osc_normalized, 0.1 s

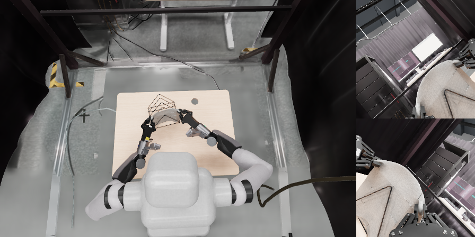R 468 -32 199, 68 72 11, 52 -58 63, 9. L 427 138 198, 95 -28 15, -12 -77 -63, 9. Camera -8 6 1379, 34 -2 -94, -4 -100 1

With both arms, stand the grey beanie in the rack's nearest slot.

[-0.001, -0.004, -0.004, 0.000, 0.000, 0.000, 1.00, -0.002, 0.004, -0.008, 0.000, 0.000, 0.000, 1.00]
